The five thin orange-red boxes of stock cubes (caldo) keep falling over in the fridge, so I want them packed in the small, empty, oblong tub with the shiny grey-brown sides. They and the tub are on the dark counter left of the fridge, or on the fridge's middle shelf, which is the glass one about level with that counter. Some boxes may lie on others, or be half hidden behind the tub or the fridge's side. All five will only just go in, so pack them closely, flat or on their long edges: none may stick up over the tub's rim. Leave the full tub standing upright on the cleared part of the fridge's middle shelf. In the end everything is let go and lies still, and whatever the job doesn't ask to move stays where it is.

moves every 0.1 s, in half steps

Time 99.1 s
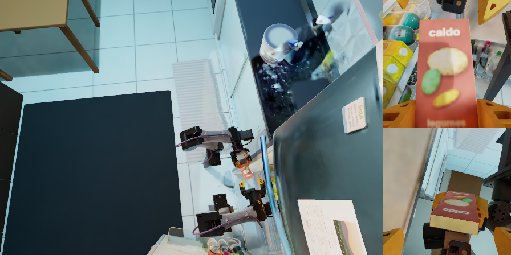C571 R581802278499553585405526482077 L575811295531545416405510470047

R493514523494486517500
R494514527495484519500
R494516527495484519500
R494514525494486517500
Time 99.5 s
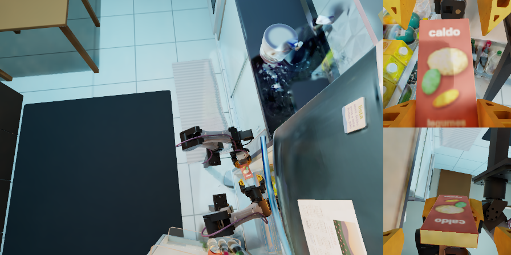C571 R579805281487554583405516474077 L575811295531546417405510470047

R493512523494488515500
R496506517496492511500
R498504510497496507500
R499502506497498507500
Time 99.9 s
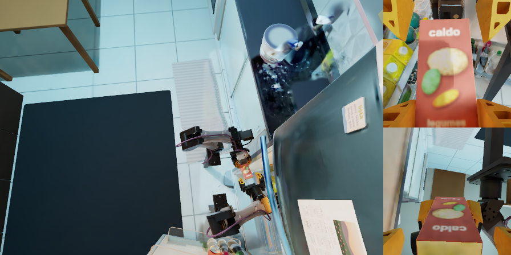C571 R579806283482554582406514470077 L575811295531546417405510470047

R499502504497498507500
R499502504497500507500
R499502504497500505500
R498502502497500505500
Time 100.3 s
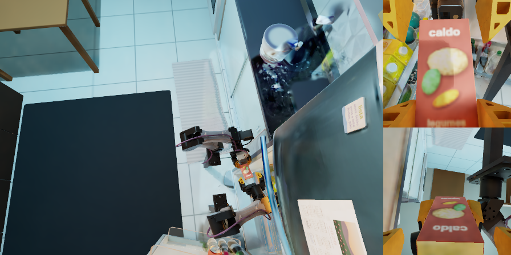C571 R579806283481554582406513470077 L575811295531546417405510470047

hold
hold
R500504498
R498504498
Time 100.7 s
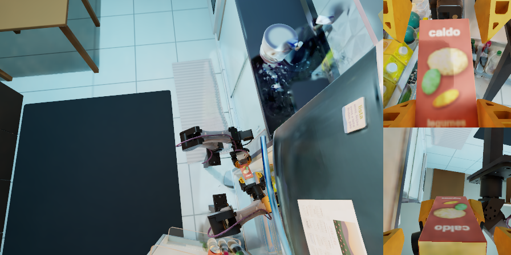C571 R579806284481555582405512470077 L575811295531546417405510470047

R498504498
R498504498
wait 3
R498502498498500500492
R498502498500500502492
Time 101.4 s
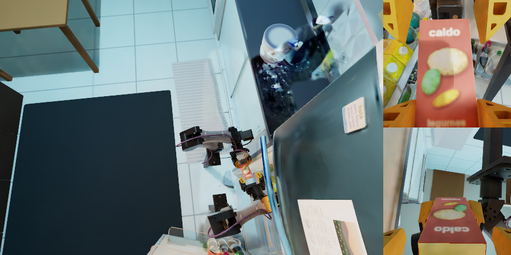C571 R579806284481555581405512470071 L575811295531546417405510470047

R498502500500500502484
R498500500500500502484
R498500500500500502484
R498500500500500502484
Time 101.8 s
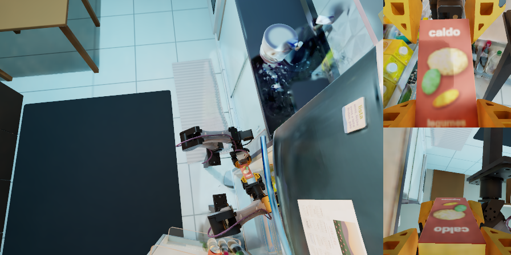C571 R579806284481555581405512470049 L575811295532546417405510469047

R498500500500500502484
R500500500500500500484
R500500500500500500484
R500500500500500500484
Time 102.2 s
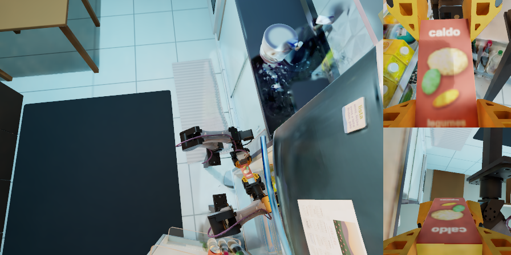C571 R579806284481555581405512470041 L576811295532546417405510469047

R500500500500500500492
R500500500500500500492
R500500500500500500492
hold
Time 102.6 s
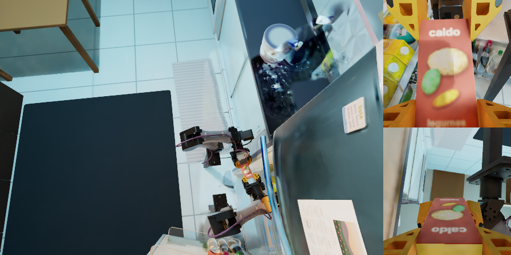C571 R579806284481555581405512470041 L576811295532546417405510469047

L498502500500500500525
L498502500500500500525
L498502500500500500517
hold
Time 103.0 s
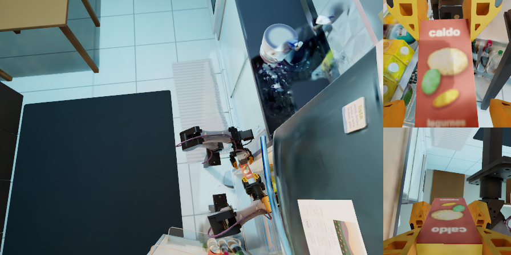C571 R579806284481555581405512470041 L576811295532546417405510469070

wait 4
R507506477491490483490 L498518514514508488500
R515512455485482466490 L499534531530516473500
R529496423471480456490 L489558560541514488500
R540480401462484451490 L480578582548510511500
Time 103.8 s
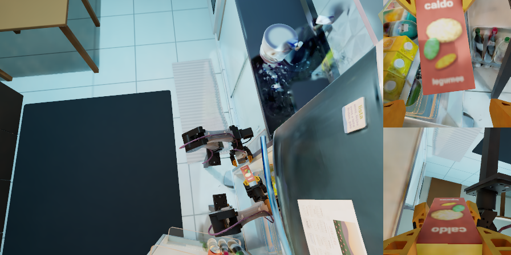C571 R583806277486564576409521465041 L576816301533552421406520473070

R533468394456482448490 L458584599547508541500
R518472394452478449490 L437580603541510560500
R519468396451476441490 L445560603529496570500
R531460396451474429490 L454542598517484572500
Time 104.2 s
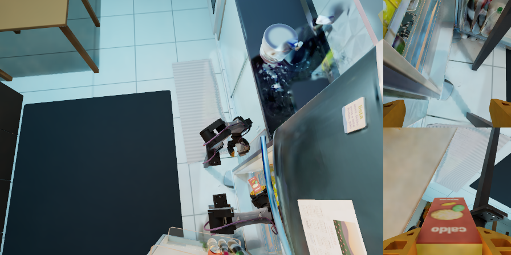C571 R589802265499578562417534455041 L574827316522569431405501470070

R561446396449476415490 L510502594507464545500
R585436396447478403490 L554472593499446522500
R589430394443480403490 L586440584498438500500
R589426392441480404490 L598422576496434488500
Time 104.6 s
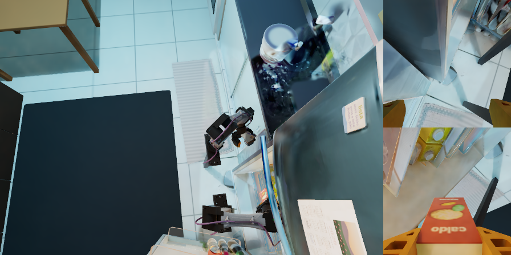C571 R599794249530585544441552439041 L584823333532575442416495447070

R589418392437482404490 L595414569504434489500
R587410390433484405490 L589406567513434492500
R583402392431484405490 L592398563519436495500
R579396393427486406490 L599396556522440497500
